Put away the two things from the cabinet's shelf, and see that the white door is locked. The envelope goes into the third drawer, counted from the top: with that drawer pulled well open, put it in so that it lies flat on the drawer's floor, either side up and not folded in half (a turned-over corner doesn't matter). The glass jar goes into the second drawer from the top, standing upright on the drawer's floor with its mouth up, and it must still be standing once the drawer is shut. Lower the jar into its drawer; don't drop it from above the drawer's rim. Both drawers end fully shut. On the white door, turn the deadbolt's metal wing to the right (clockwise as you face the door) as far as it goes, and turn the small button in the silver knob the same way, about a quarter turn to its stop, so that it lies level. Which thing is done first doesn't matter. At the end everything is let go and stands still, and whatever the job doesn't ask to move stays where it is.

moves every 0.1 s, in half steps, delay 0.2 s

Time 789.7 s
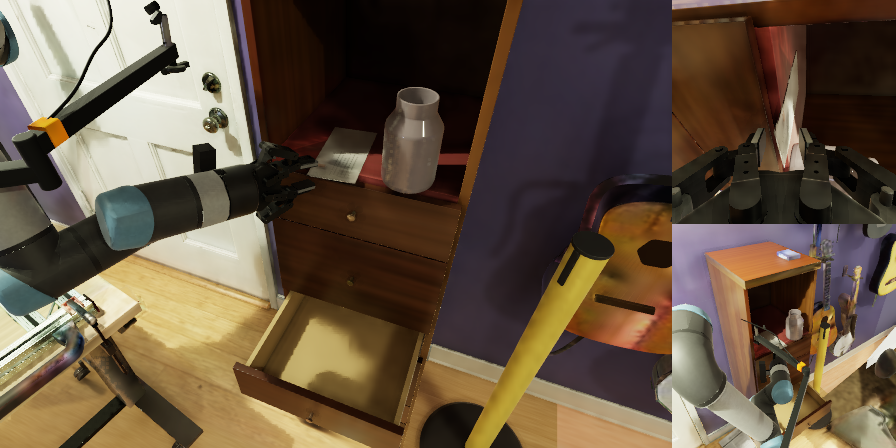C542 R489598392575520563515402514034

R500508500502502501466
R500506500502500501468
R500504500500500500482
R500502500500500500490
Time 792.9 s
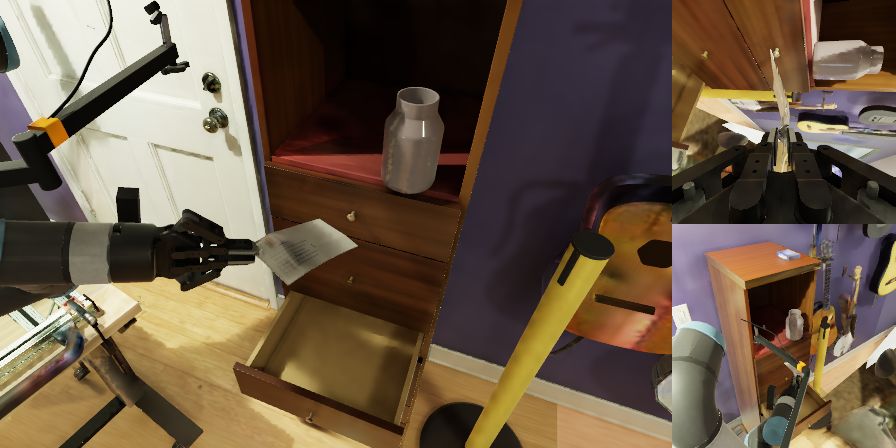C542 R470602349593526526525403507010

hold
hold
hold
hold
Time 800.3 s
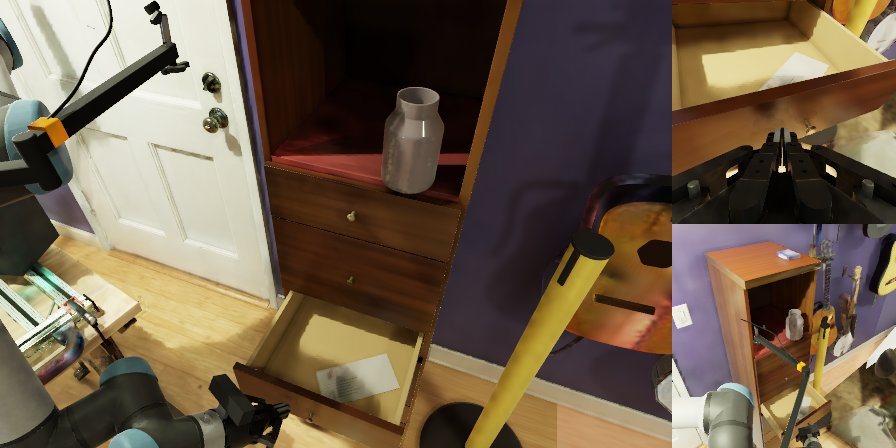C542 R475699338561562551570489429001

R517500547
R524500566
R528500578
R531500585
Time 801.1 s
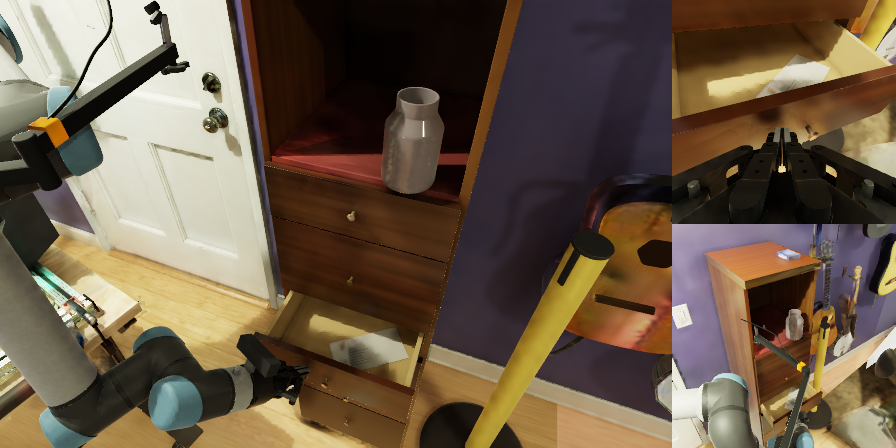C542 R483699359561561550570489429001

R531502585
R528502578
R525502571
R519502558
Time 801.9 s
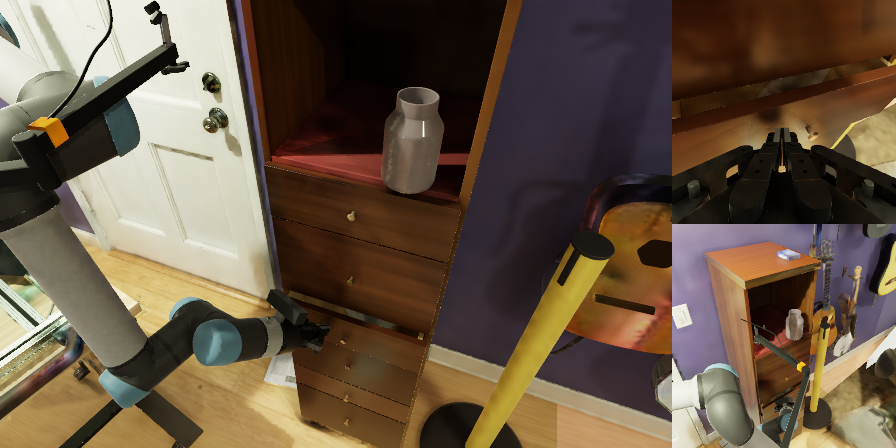C542 R493698384561561550570489429001

R503502514
hold
hold
R499502504
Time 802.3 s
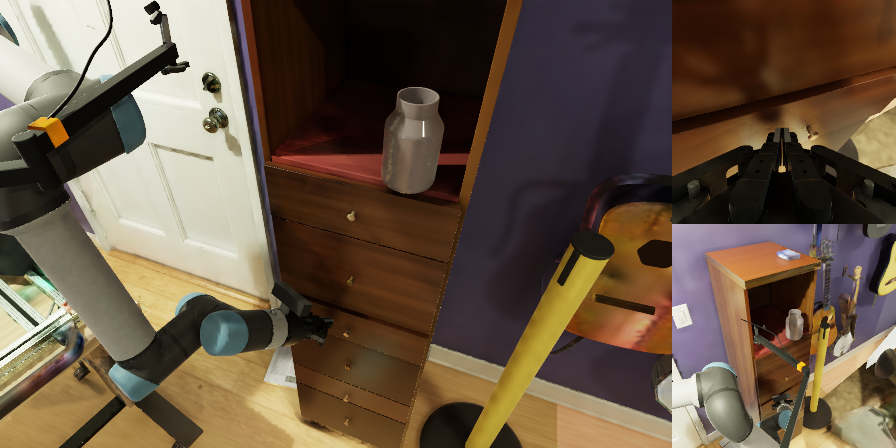C542 R494698388561561551570489429001

R501502506
R500502507
R501502506
R501500506
R503500507
R502500508
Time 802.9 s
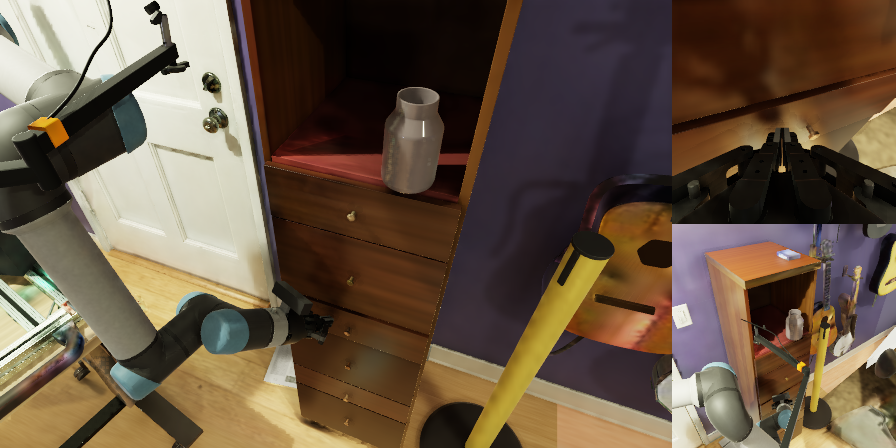C542 R495699389561561551570489429001

R501500506
R502500504
R501500506
R503500507
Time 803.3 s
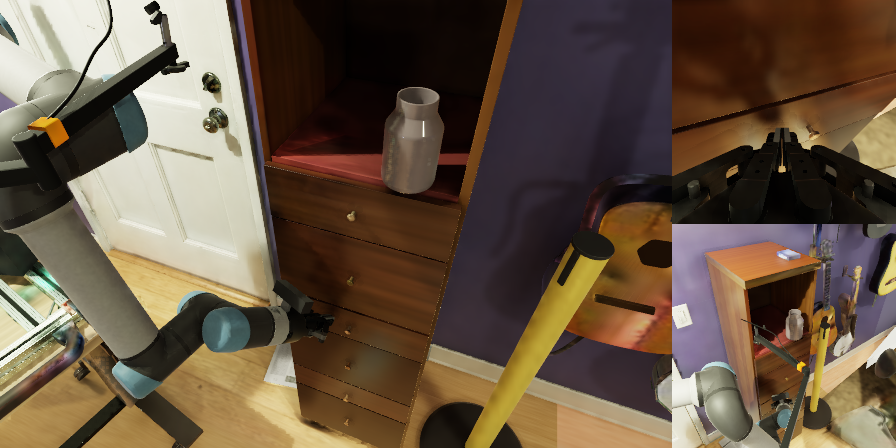C542 R495699389561561551570489429001

R503500507
R503500507
R503500509
R500500500
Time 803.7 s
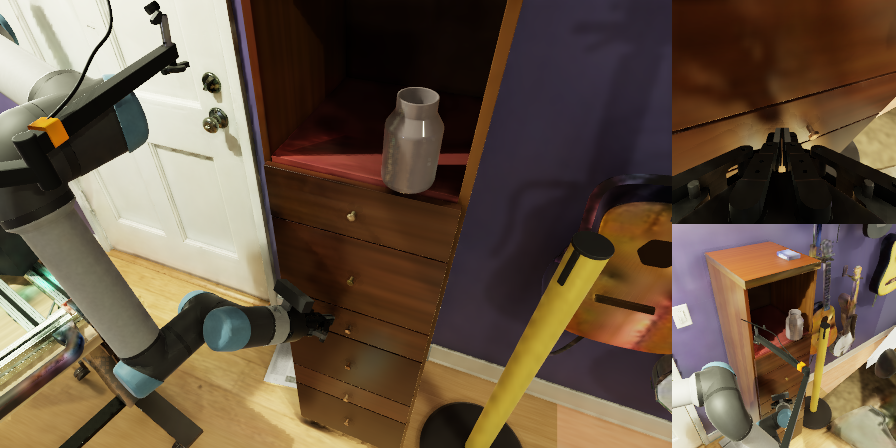C542 R495699390561562550570489429001

hold
hold
hold
hold
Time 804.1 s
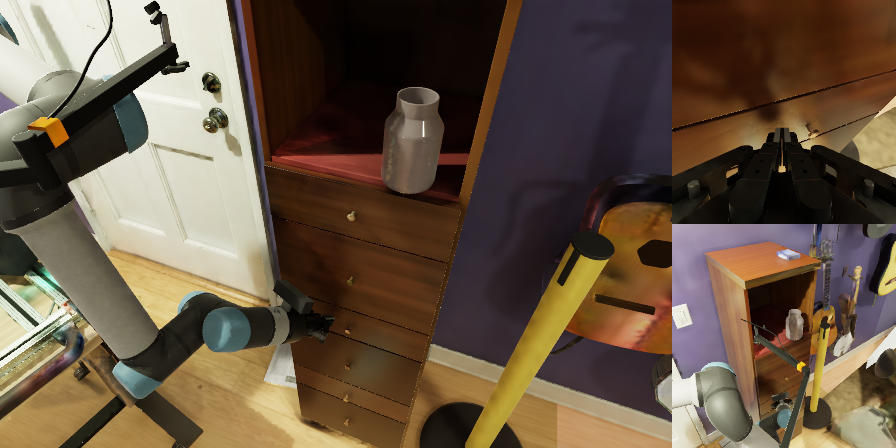C542 R495699390561562550570489429001

R495492485
R489484469
R492454454507504504528
R498426448513508506528
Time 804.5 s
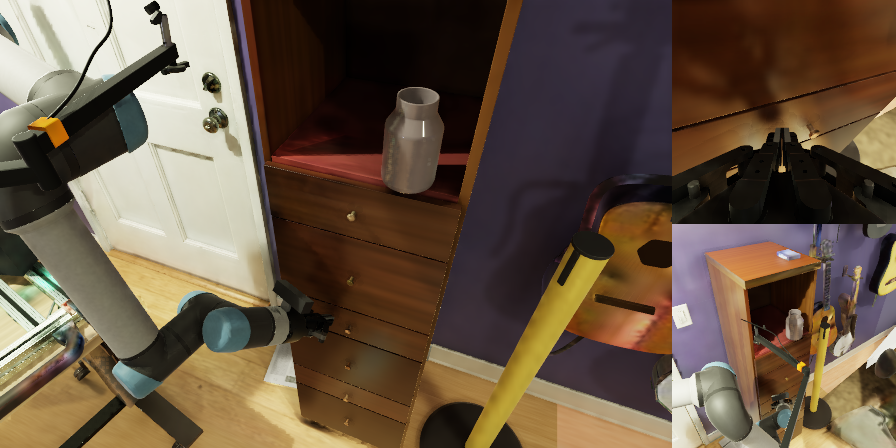C542 R494699389560562551570490429001

R509392449523514513526
R516376453529518514515
R521364456531520518500
R521364456531520515500
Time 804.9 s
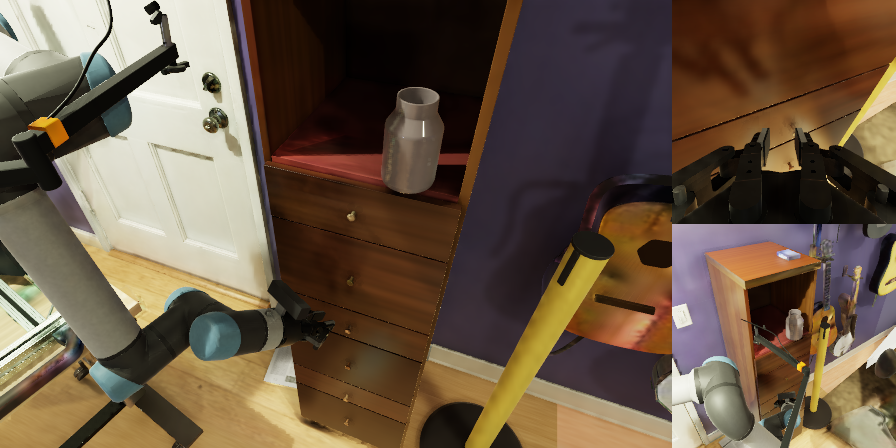C542 R494683381560559554565504424029

R520376473525516514500
R521390490520512510500
R518420509508506505500
R515440517
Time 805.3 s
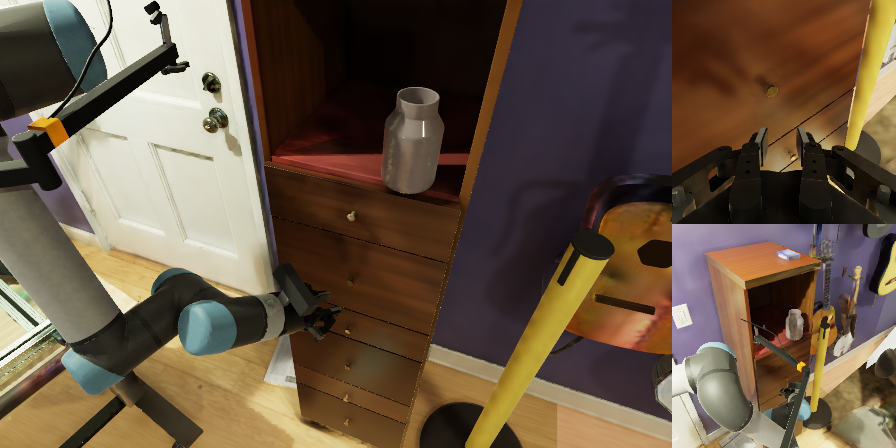C542 R498662376560555558556523420029

R508468513
R506482502
R503492495
R503492495
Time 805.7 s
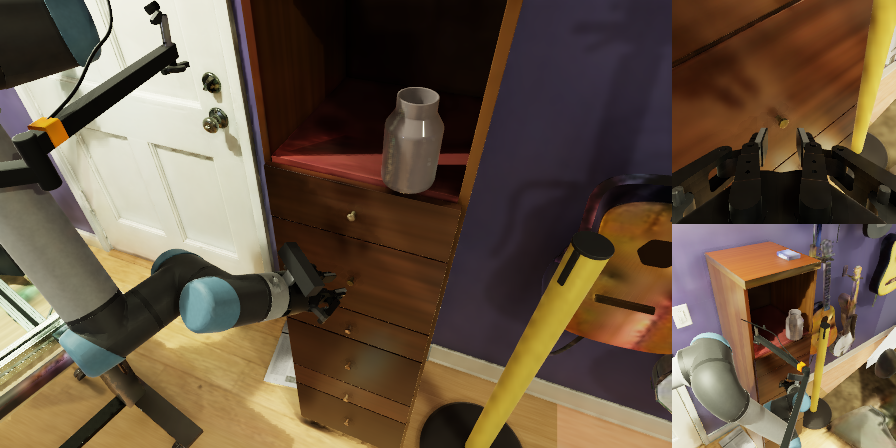C542 R499655379560555558555525420029

R502492497
R502492497
R502494497
R502496497
R501498498
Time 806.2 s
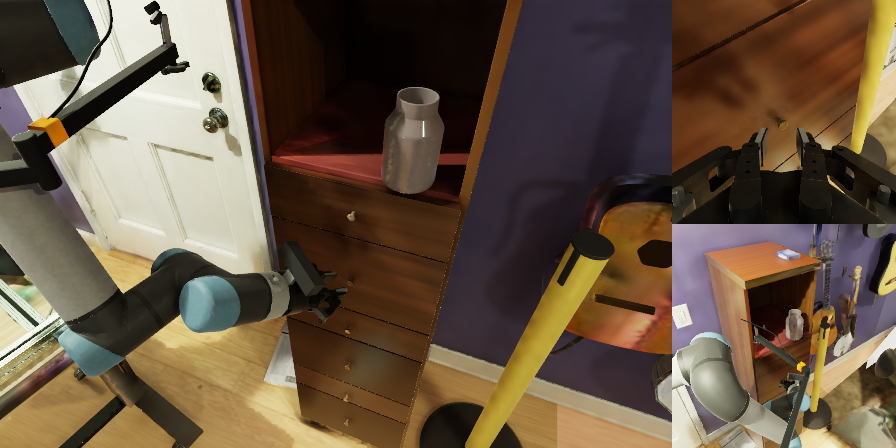C542 R499654379560555558555525420029

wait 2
R510508507
R521516516
R526524522
R525528524
R519528522
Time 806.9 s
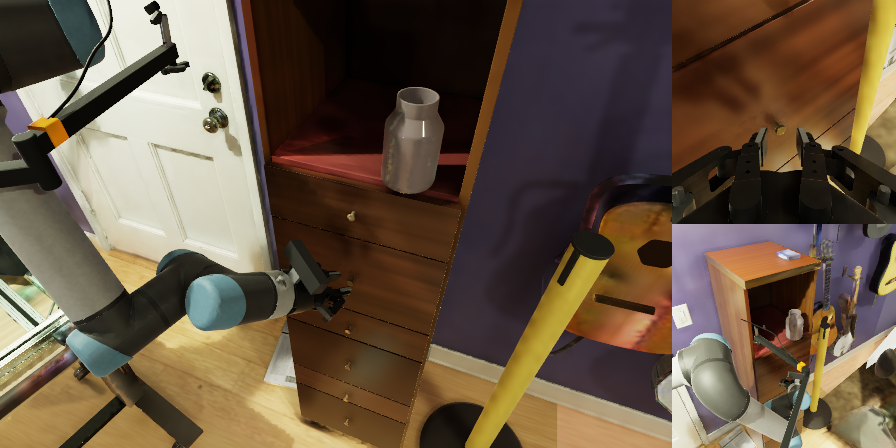C542 R502655380560555558555524420029

R516526520
R507518512
R502514508
R497512505
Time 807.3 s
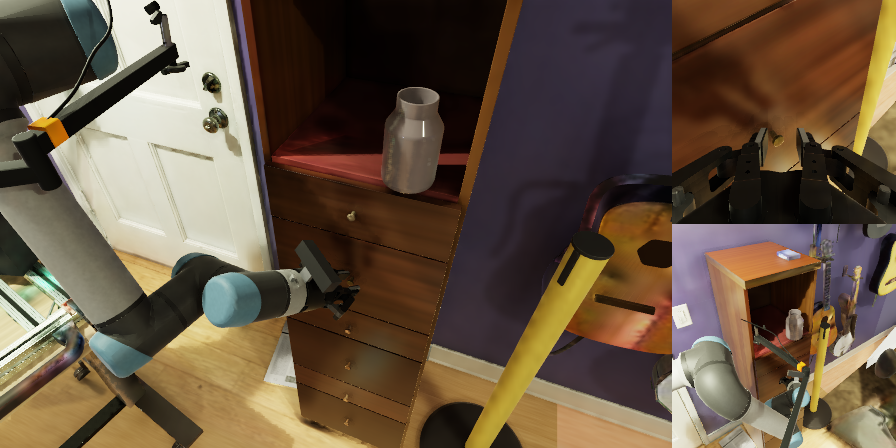C542 R507658383561555558555524420029

R497512505
R497512505
R495512504
R498508503
R499504502
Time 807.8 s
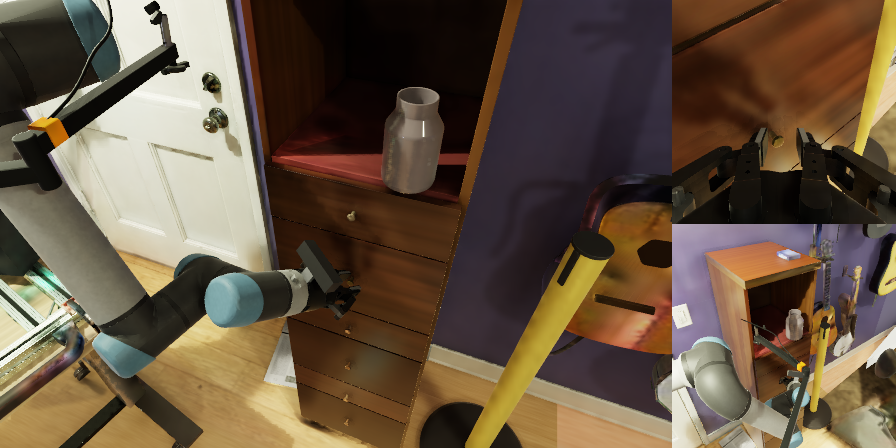C542 R506659384560555558554524420029

R499504502
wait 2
R500506500
R499508497
R501508498
R501504498
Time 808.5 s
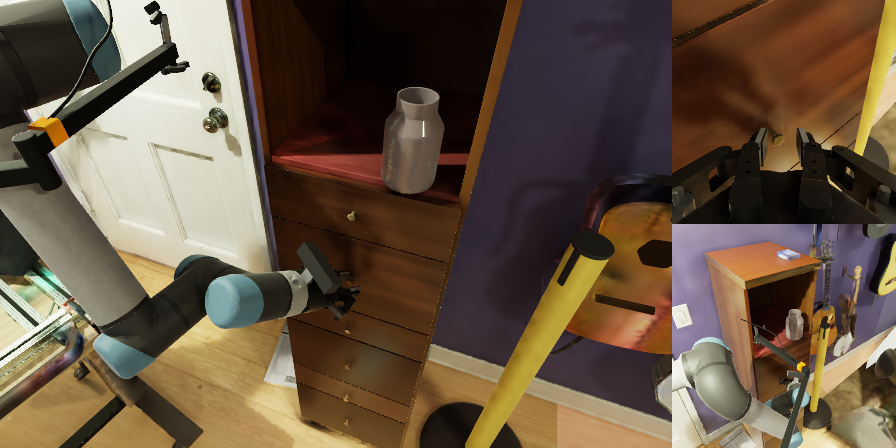C542 R506660384560555558554524420029

R501502496
R498500492
R499500487
R498500484
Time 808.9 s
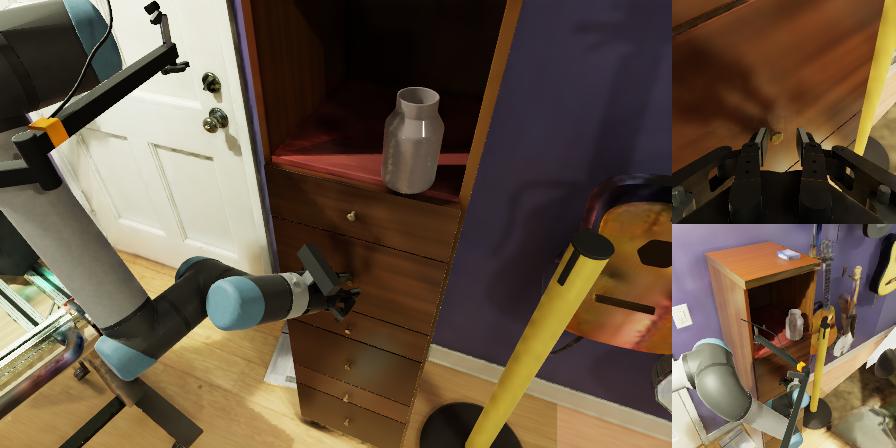C542 R506661383560555558555524420029

R496498481
R494498477
R492498468
R490496465
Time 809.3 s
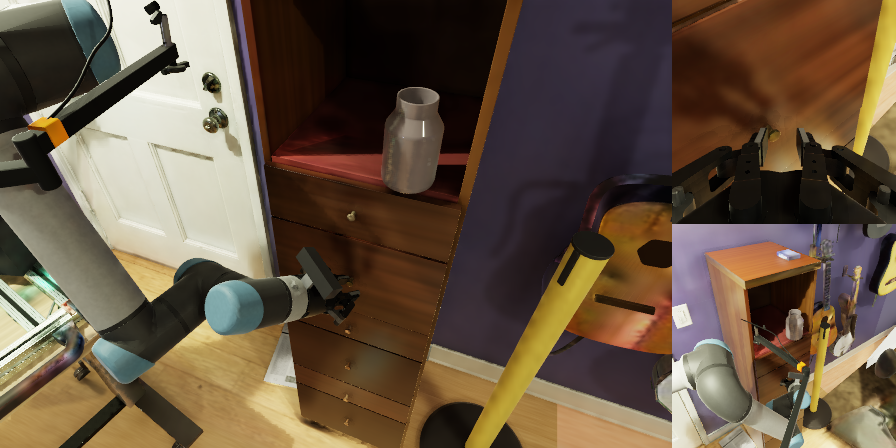C542 R506661381560555558555525420029

R485496450
R482494440
R475494422
R471492409
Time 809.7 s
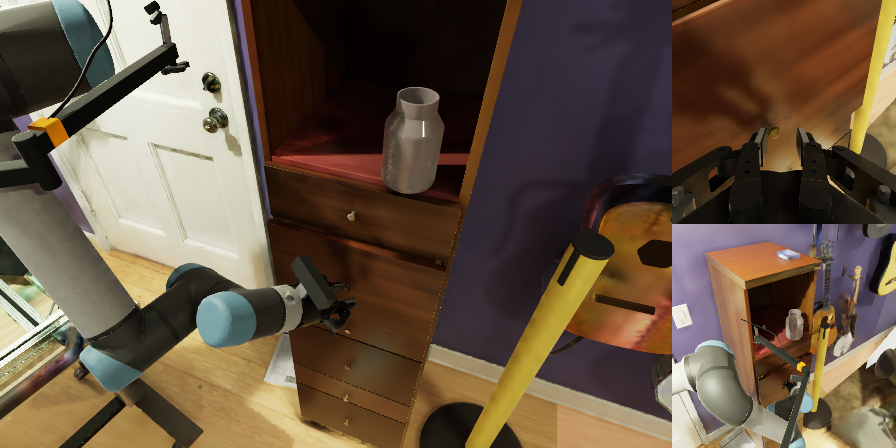C542 R503661375560555559555525420029

R463492392
R461492384
R460490378
R460490378
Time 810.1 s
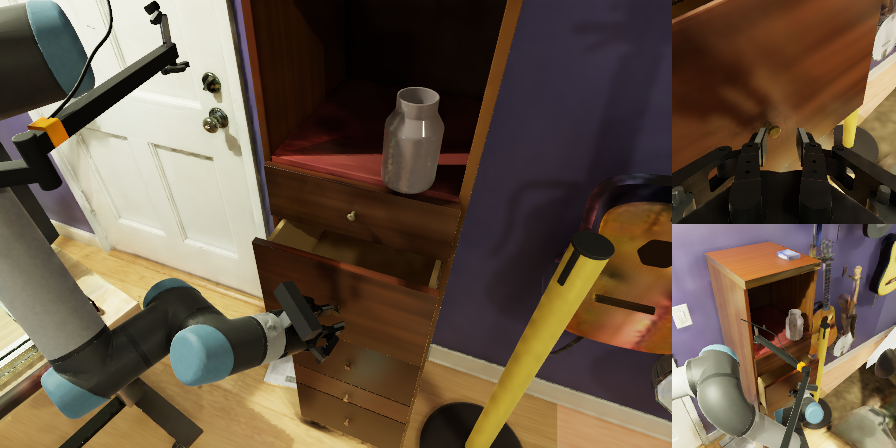C542 R498662362560555559555525420029

R463490385
R467490393
R473488413
R476488427
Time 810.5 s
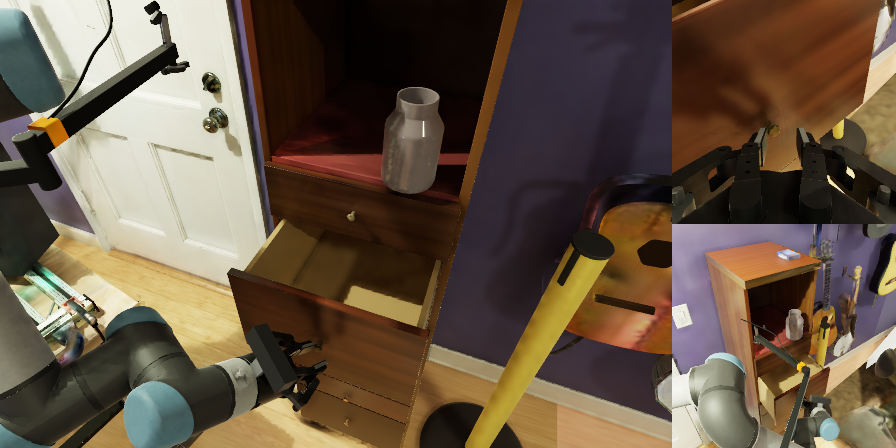C542 R489662341559555559555526420029

R486488455
R496490473
R500490488
R502490489
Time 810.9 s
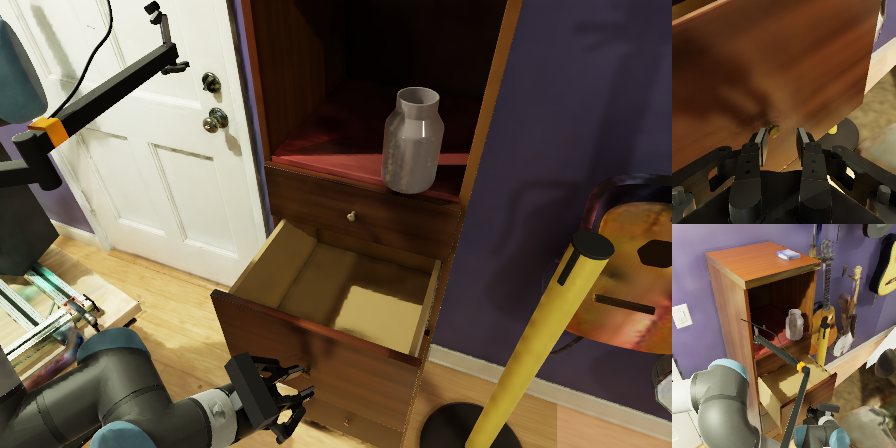C542 R486662333560555558555525420029

R501492491
R501492491
R503492492
R502492494
R494490491
R486488489
R463482473495504497500
R447476461492508497500
R410460473478520493500
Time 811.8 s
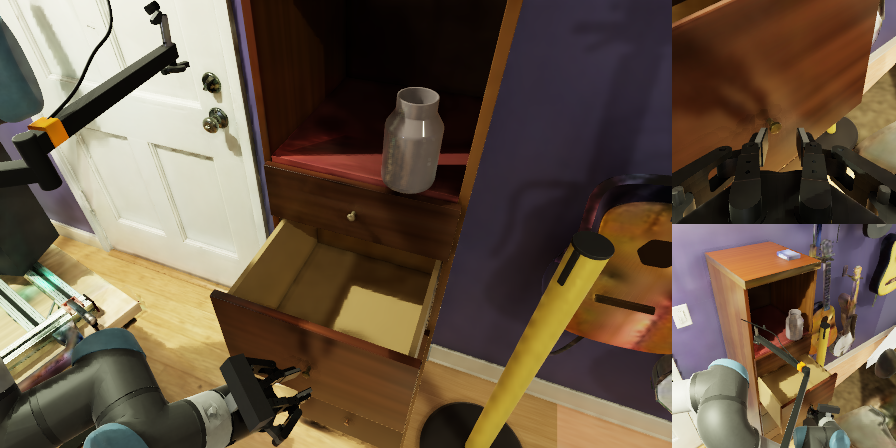C542 R484661332560555558554525420029

R390448493468528491500
R370436513461536491500
R374434514462536492500
R379426529468538494540
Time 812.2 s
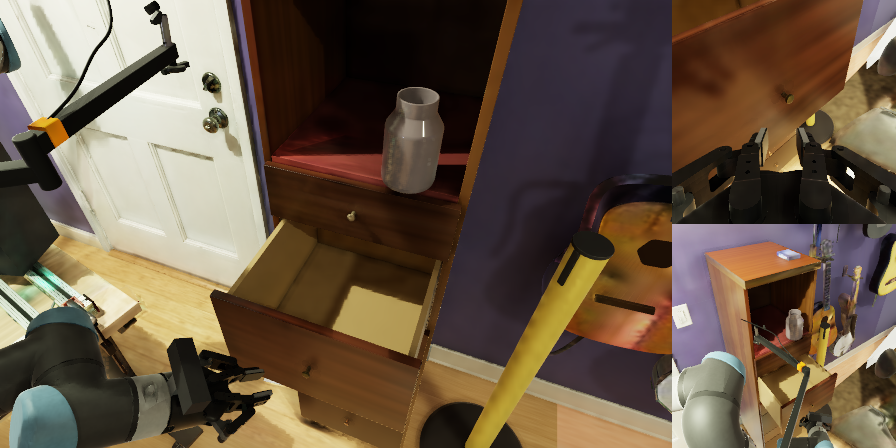C542 R467655329569560541544511411029

R387422538477538495540
R401414557489538498540
R410410565497536501540
R422404576506534502531
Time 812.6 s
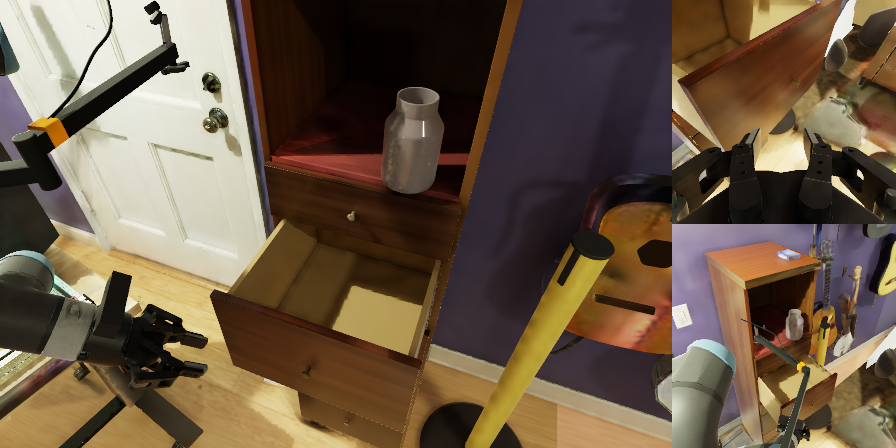C542 R443641337578562510519492402054

R427402579508532503519
R436392573509528501508
R440384566508522503500
R453370550506512502500
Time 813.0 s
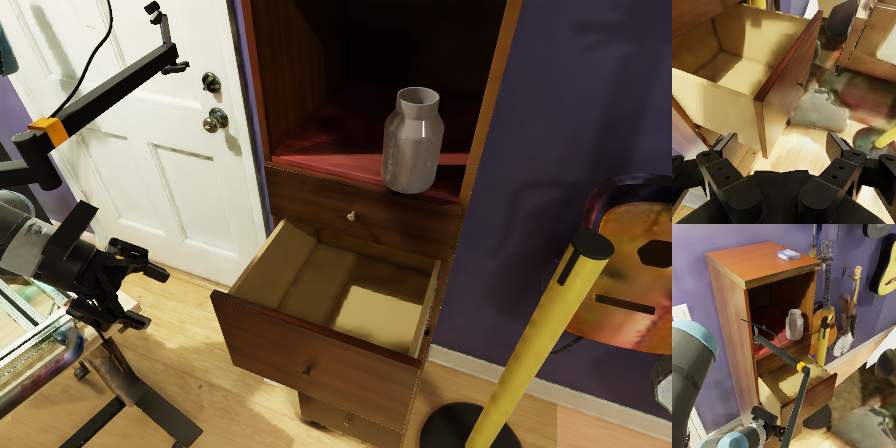C542 R430626350577563498500496400085

R461364541505504503500
R473354523502496501500
R480354516502490501500
R487350506500484500500
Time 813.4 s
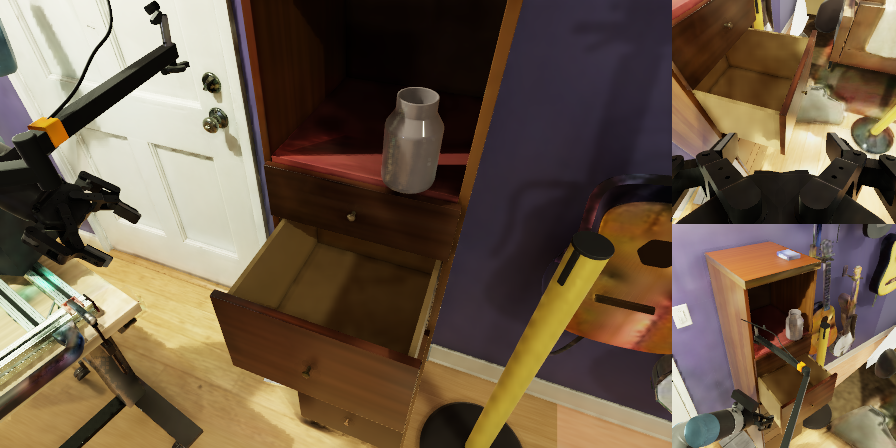C542 R422603360576565495493500400085

R488350504500482500500
R490350501497482501500
R490350501497482501500
R492350502497482501500
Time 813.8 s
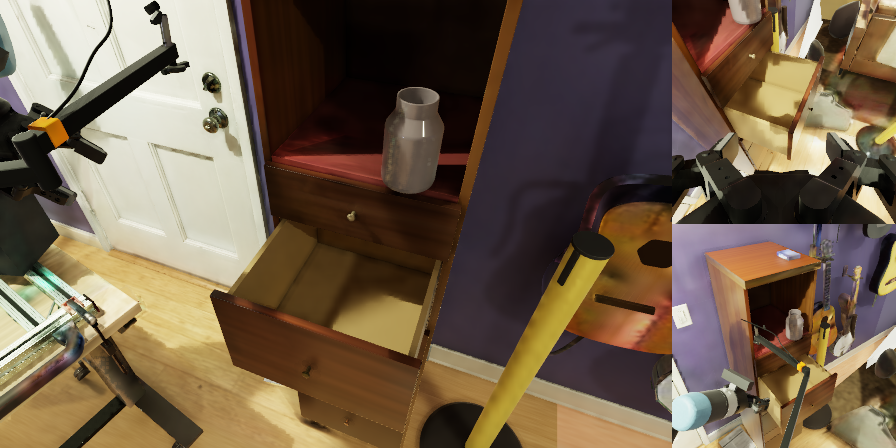C542 R419577361575566503503501400085

R489350502500482500500
R492350502500482500500
R494350501498480499500
R511352498497478501500
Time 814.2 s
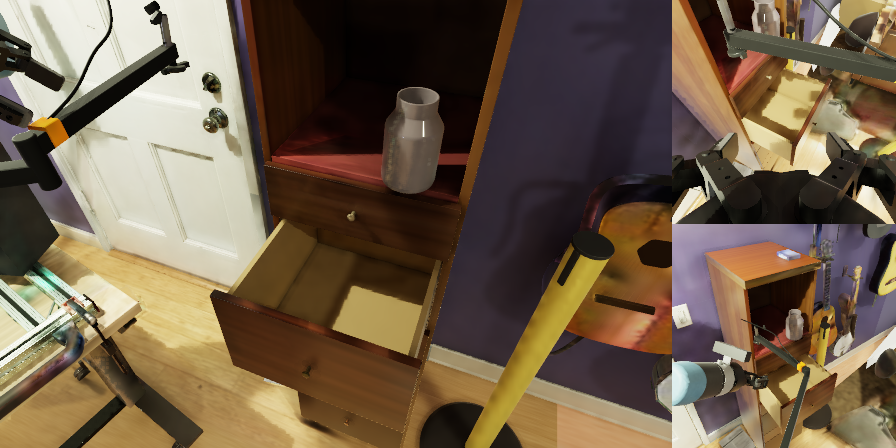C542 R417550361574566511515501401085

R525356495497476501500
R555370488499472502500
R579386485499470502500
R609418480498468503500
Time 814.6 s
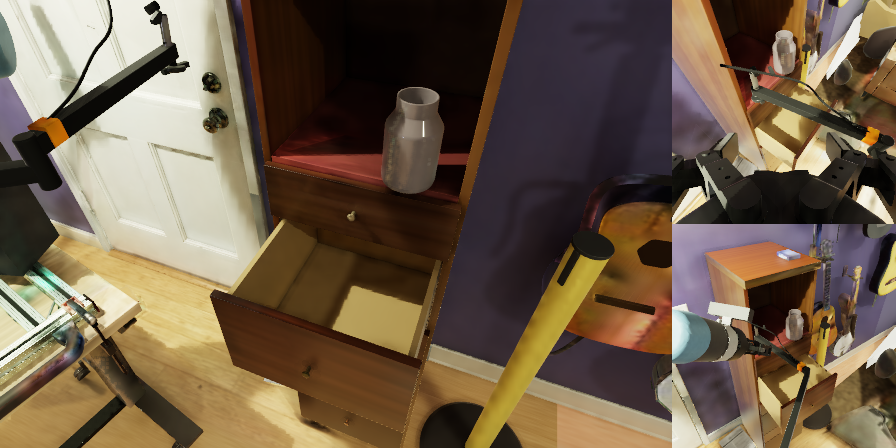C542 R420523361571567521529500404085

R624440478498468503500
R636468474498470503500
R639480474498472503500
R641494475498472503500
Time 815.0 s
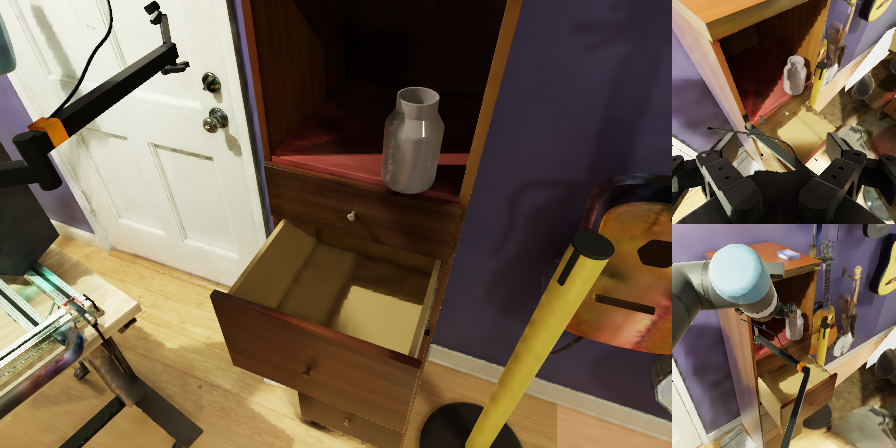C542 R443507356563569535549499413085

R641498477499472504500
R640516486499472504500
R639530495498472503500
R631554511498474503500
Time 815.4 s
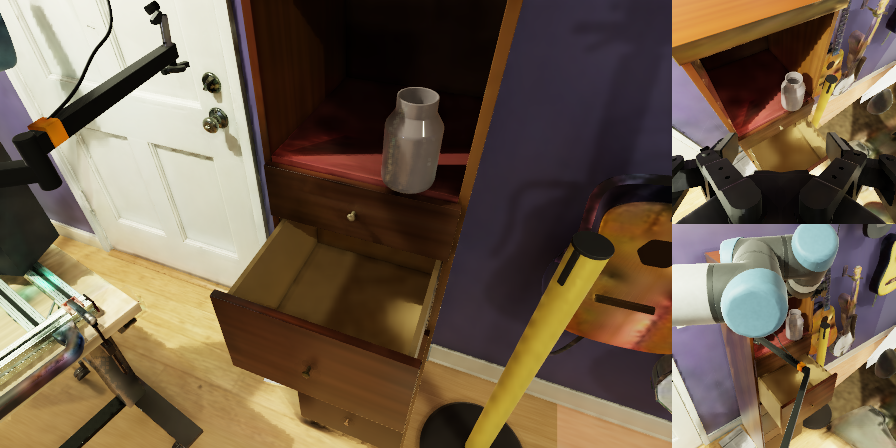C542 R466506351556570544562500422085

R624568521498476503500
R606590535498480503500
R597600542499482502500
R584610550499486502500
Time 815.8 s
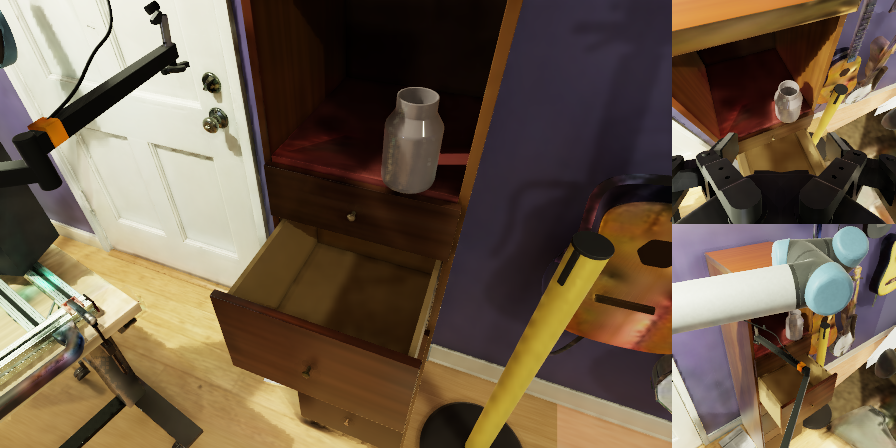C542 R492518354546572552575500434085

R580610552500486500500
R572608554500488500500
R569604555500488500500
R559596555499492502500
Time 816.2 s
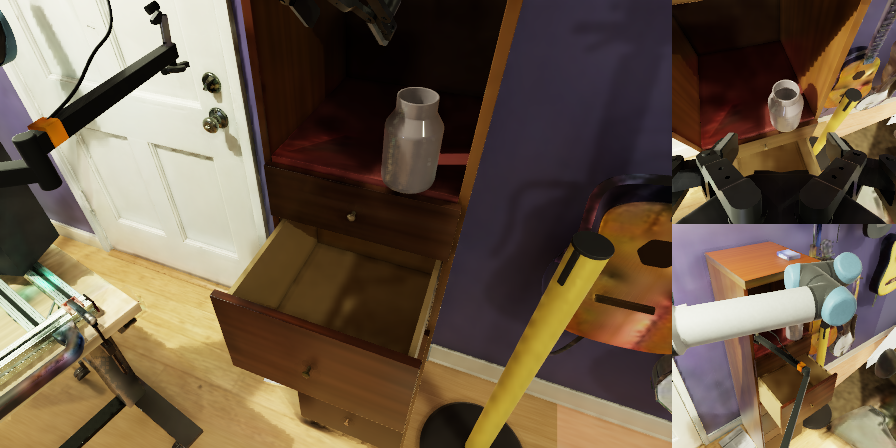C542 R506536362541573555580500440085

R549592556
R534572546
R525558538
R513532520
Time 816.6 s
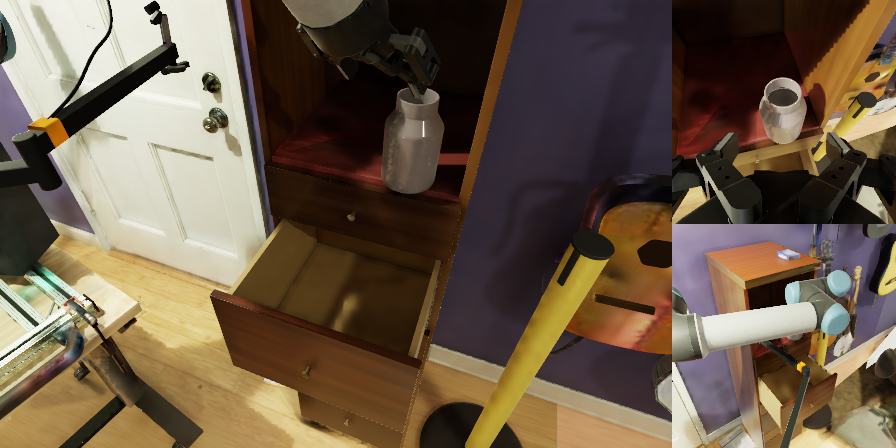C542 R516553371539573556582500443085

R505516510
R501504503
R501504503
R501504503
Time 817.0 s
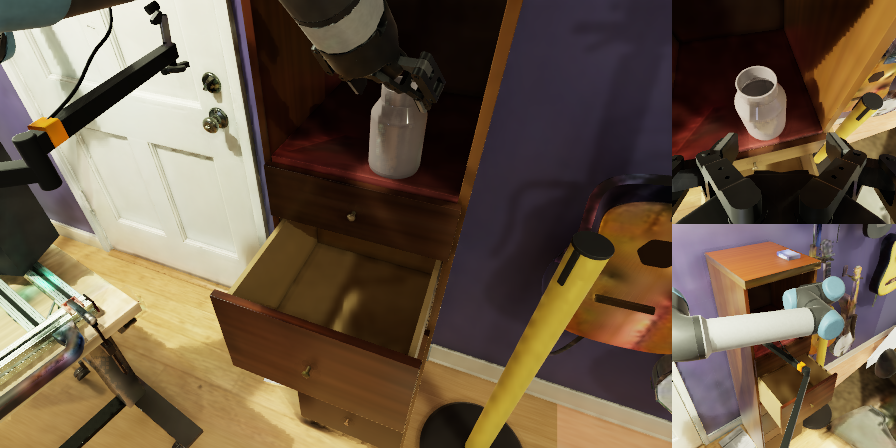C542 R518558375539573556582500443085

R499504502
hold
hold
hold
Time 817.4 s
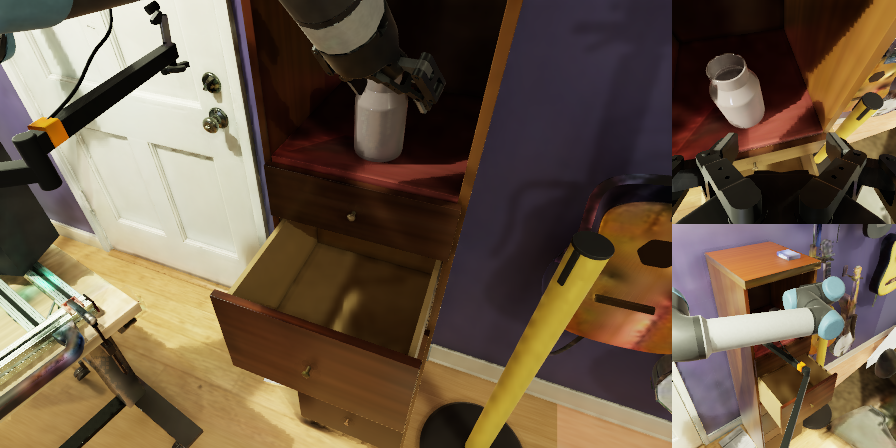C542 R518558375539573556582500443085

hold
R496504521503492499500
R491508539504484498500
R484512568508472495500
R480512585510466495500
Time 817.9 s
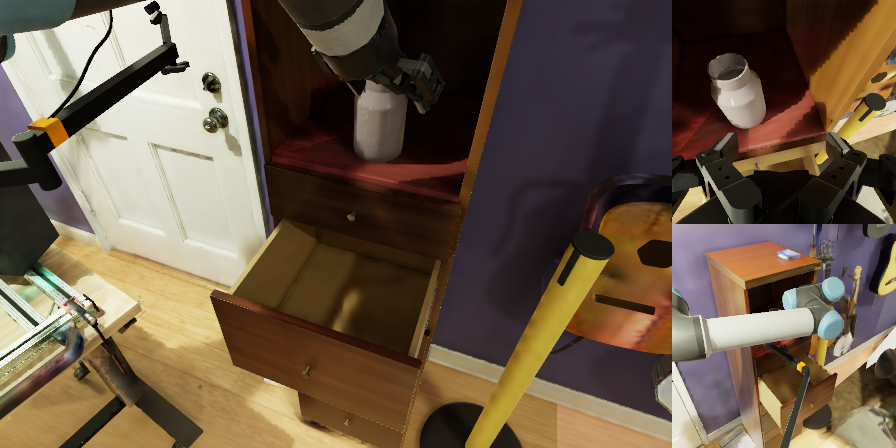C542 R518558377537573558584500446085

R484512594510466495500
R488514592508470495500
R501514579505480496500
R510516573502488497500
